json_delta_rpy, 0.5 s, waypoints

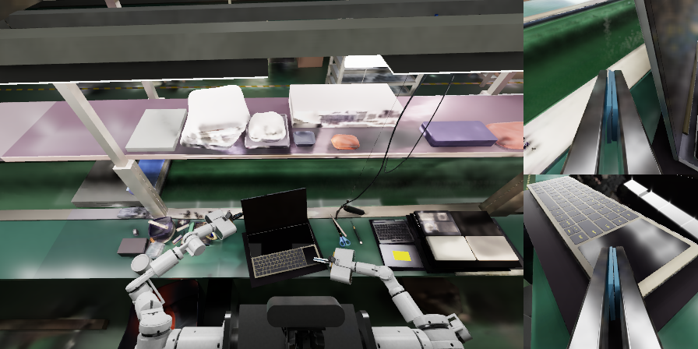R 387 -179 31, 33 84 -43, 93 -37 0, 0. L 612 224 114, 61 -68 -41, -75 -66 -1, 0. Camera -42 73 1251, 64 2 -77, 0 -100 -3

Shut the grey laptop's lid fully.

{"right": {"position": {"x": 0.0, "y": -0.2, "z": 0.1}, "rotation": {"roll": -0.1, "pitch": 0.0, "yaw": 0.0}}, "left": {"position": {"x": 3.7, "y": -23.7, "z": -4.8}, "rotation": {"roll": 0.0, "pitch": 0.1, "yaw": 0.1}}}
